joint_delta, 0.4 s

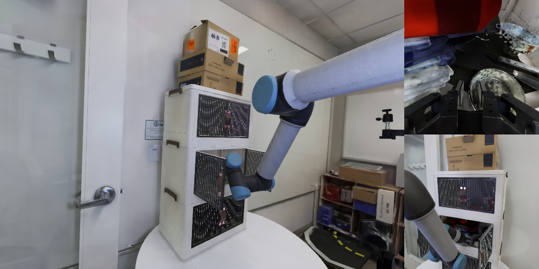R joints -186 6 58 -205 -101 -4, 851 -9 314, 74 -28 -62, -22 -96 17, 24. Camera 92 558 623, 86 -50 -3, -50 -86 5

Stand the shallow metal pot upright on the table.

R498508487505502499501
